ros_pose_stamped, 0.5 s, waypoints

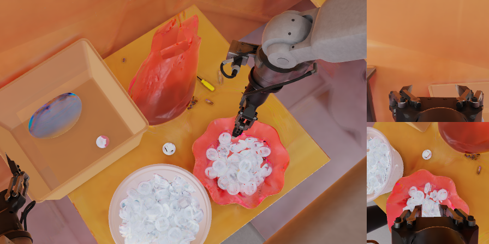R 322 -276 132, -8 36 -93, 54 -77 -35, 33. L 542 199 271, 96 -14 -25, -14 -99 2, 88. Camera 125 36 1138, 27 -21 -94, -62 -78 0
right_pose: {position: {x: 0.3223, y: -0.2762, z: 0.1321}, orientation: {x: -0.941, y: -0.282, z: -0.014, w: 0.188}}
right_gripper: {position: 0.0333}
left_pose: {position: {x: 0.5420, y: 0.1994, z: 0.2706}, orientation: {x: 0.790, y: -0.050, z: 0.609, w: 0.052}}
left_gripper: {position: 0.0878}

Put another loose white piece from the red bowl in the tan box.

right_pose: {position: {x: 0.2636, y: -0.3467, z: 0.0855}, orientation: {x: -0.910, y: -0.345, z: -0.003, w: 0.231}}
right_gripper: {position: 0.0262}
